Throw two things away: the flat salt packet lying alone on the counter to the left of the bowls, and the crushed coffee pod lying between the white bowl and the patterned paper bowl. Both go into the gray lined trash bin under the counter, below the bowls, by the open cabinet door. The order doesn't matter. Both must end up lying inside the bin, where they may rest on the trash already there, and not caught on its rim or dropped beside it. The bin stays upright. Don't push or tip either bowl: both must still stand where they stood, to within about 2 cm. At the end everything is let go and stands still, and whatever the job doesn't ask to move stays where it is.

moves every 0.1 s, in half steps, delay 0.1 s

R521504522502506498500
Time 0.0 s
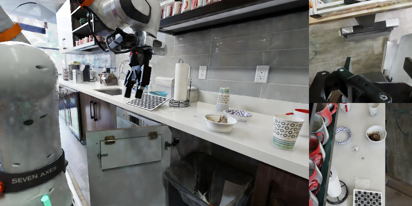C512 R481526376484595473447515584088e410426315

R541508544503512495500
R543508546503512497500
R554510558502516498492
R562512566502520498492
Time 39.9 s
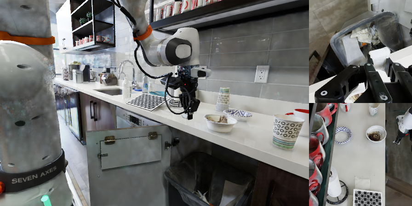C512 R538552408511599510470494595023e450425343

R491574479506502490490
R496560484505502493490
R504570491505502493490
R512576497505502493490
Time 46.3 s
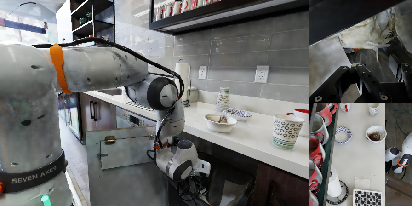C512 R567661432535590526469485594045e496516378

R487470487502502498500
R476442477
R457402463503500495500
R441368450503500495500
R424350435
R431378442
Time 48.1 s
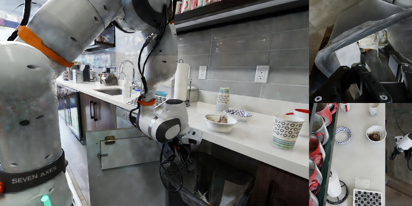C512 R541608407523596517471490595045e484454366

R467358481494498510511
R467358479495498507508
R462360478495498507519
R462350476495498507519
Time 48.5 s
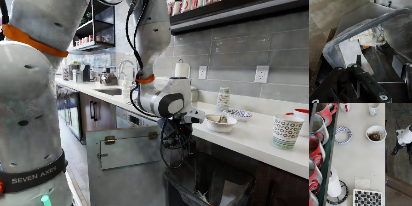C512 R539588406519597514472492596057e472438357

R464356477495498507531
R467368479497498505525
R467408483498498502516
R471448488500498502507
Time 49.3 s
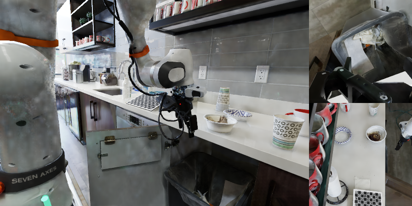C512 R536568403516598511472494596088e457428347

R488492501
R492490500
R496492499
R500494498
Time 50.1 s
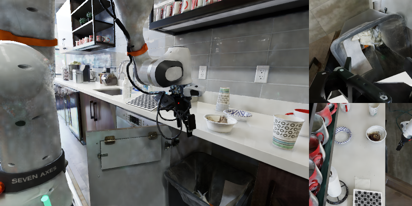C512 R534567403516598512471493596088e455427346

hold
hold
hold
hold
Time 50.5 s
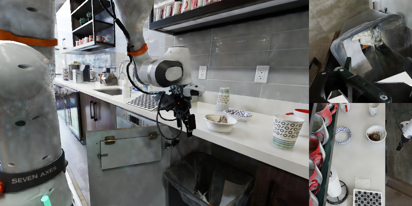C512 R534567403516598512471493596088e455427346

hold
hold
hold
hold
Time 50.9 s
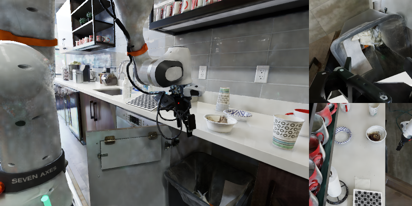C512 R534567403516598512471493596088e455427346

hold
hold
hold
hold
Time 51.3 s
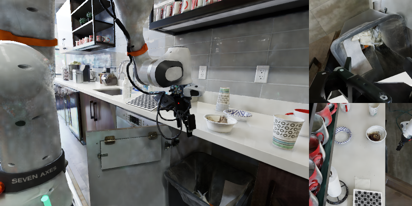C512 R534567403516598512471493596088e455427346

done
